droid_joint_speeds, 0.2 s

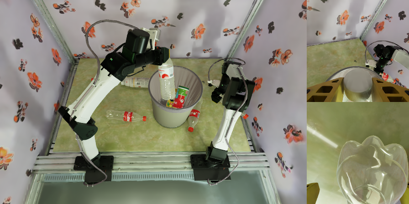R joints -16 131 106 -73 8 -56, 381 -440 40, -18 -9 -98, 64 -77 -4, 90. L joints -47 104 128 -48 -1 -25, 355 -52 443, 65 -64 -40, -52 -76 39, 29. Camera -180 -1 942, 51 -1 -86, -2 -100 0

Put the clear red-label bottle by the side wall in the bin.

[0.00, 0.03, -0.07, 0.06, 0.00, 0.00, 0.04, -0.09, 0.18, -0.06, -0.02, -0.03, 0.17, 0.74]
